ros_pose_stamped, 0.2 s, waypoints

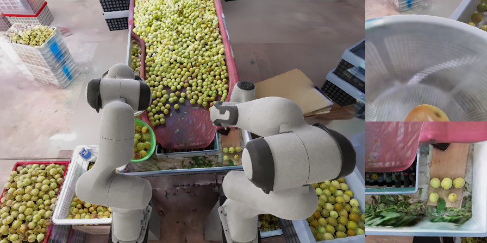R 349 -224 338, -7 -1 -100, 7 -100 0, 37. L 670 341 186, 40 30 -87, 61 -80 1, 32. Camera -200 28 1242, 54 -1 -84, 1 -100 2
right_pose: {position: {x: 0.3489, y: -0.2241, z: 0.3384}, orientation: {x: 0.999, y: 0.037, z: -0.035, w: 0.003}}
right_gripper: {position: 0.0365}
left_pose: {position: {x: 0.6696, y: 0.3409, z: 0.1864}, orientation: {x: -0.915, y: -0.310, z: -0.245, w: 0.078}}
left_gripper: {position: 0.0322}

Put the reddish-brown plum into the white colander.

right_pose: {position: {x: 0.3488, y: -0.2242, z: 0.3384}, orientation: {x: 0.999, y: 0.037, z: -0.034, w: 0.005}}
right_gripper: {position: 0.0385}
left_pose: {position: {x: 0.6736, y: 0.3481, z: 0.1787}, orientation: {x: -0.916, y: -0.306, z: -0.248, w: 0.078}}
left_gripper: {position: 0.0293}
